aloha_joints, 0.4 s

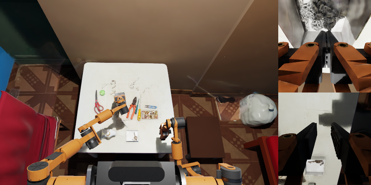R joints 111 -100 -98 -97 -7 119 92, 316 -180 144, 0 0 -100, -100 -9 0, 23. L joints -123 -105 148 -35 10 55 104, 664 144 50, 48 11 -87, -21 98 0, 0. Camera 29 6 1496, 42 -2 -91, 0 -100 2
[-2.138, -1.835, 2.587, -0.608, 0.178, 0.963, 1.809, 0.00, 1.937, -1.745, -1.707, -1.689, -0.130, 2.074, 1.613, 0.31]

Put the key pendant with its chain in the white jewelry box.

[-2.131, -1.834, 2.591, -0.618, 0.183, 0.967, 1.807, 0.64, 1.937, -1.745, -1.707, -1.689, -0.130, 2.074, 1.613, 0.34]
